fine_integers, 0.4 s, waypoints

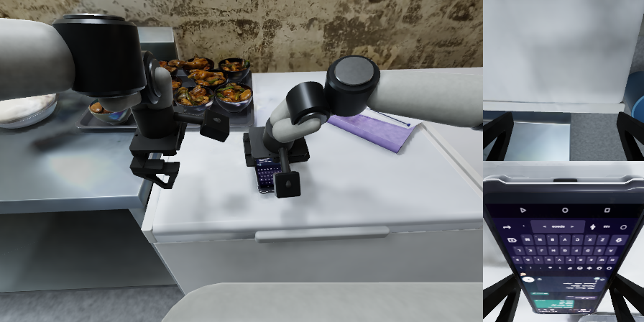R 433 0 23, 33 4 -94, -12 99 1, 76. L 365 193 85, 5 2 -100, -100 -3 -5, 89. Base. Camera 66 59 401, 70 1 -72, 0 -100 -1
43291,-8,2301,-1673,27983,360,7565,36540,19277,8538,-22190,21491,-282,8894,0,0,0

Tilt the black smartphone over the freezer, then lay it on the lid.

43291,57,1368,-1677,27898,301,5986,36565,19278,8529,-22186,21487,-290,8894,-7,-6,2
